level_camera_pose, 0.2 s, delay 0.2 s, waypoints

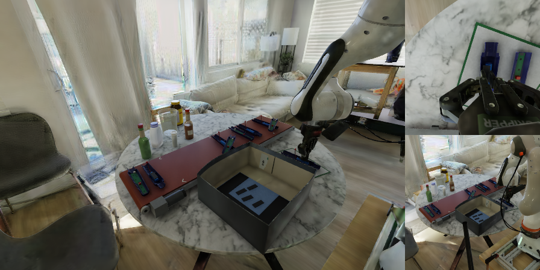R 439 476 673, 3 100 0, -79 2 -61, 13. Camera 510, -1 46 89, 100 3 0
R610619418503600500421502439013

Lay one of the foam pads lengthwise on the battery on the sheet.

R608618418500600500422500438000
